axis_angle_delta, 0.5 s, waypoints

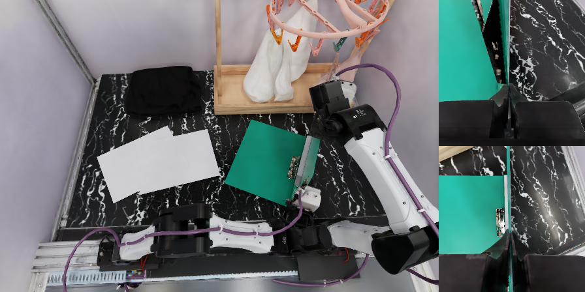R 283 -290 250, 57 -33 -75, -42 -90 7, 2. L 125 -232 95, 86 -39 -33, -40 -92 6, 1. Camera -104 20 899, 48 -1 -88, -4 -100 -1

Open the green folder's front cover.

right position: 0.3 0.2 -0.2; rotation: 0.89 -0.19 0.42 1.6; gripper: 0.0
left position: 0.0 0.1 0.0; rotation: -0.64 0.56 0.52 0.6; gripper: 0.0
